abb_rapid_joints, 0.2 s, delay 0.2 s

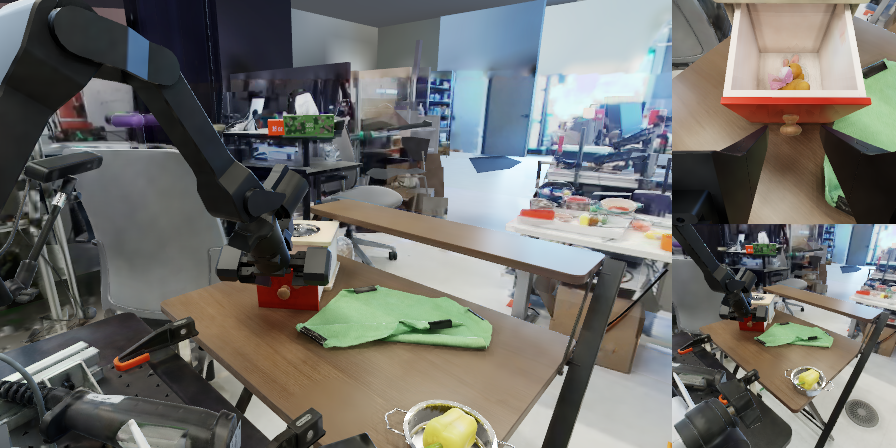R joints 15 123 67 4 -16 -19, 465 174 69, 50 41 -76, 64 -77 0, 47. Camera 89 -367 368, 66 70 -28, 73 -69 0
MoveAbsJ [15.2,123.4,67.4,3.7,-15.5,-19.4], vmax, fine, tool0;
g_MoveTo 47.2;

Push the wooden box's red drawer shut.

MoveAbsJ [14.9,124.9,65.0,8.4,-16.3,-19.6], vmax, fine, tool0;
g_MoveTo 47.8;
